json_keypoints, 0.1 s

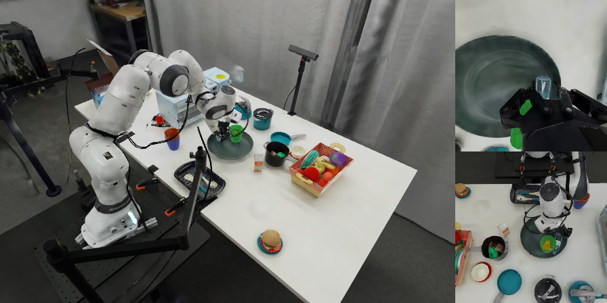R 653 95 30, 8 25 -97, 31 91 26, 49. Camera -199 -748 977, 55 51 -66, 68 -73 0
{"arm": {"points": [643.8, 65.5, 145.7, 642.7, 64.0, 20.9, 663.9, 126.7, 38.8]}}

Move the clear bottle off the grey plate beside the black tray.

{"arm": {"points": [644.4, 63.4, 146.8, 643.4, 60.9, 22.1, 664.2, 123.3, 39.2]}}
